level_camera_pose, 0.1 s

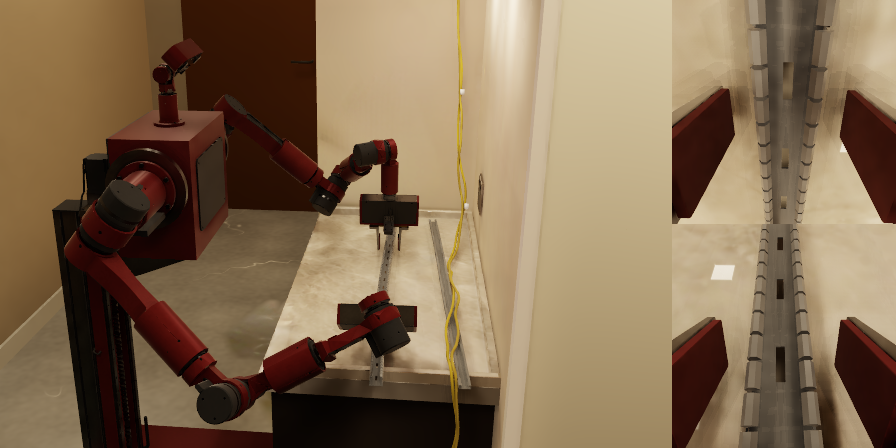R 94 794 1527, 9 59 80, 100 -1 -10, 50. L 148 805 2039, 2 99 15, -99 1 11, 50. Camera 829, 0 34 94, 100 0 0
R524699632509559580600499490050 L537701760502599515401501511050

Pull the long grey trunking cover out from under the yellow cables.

R524698632509559580600498490050 L537701760502599515401501510050
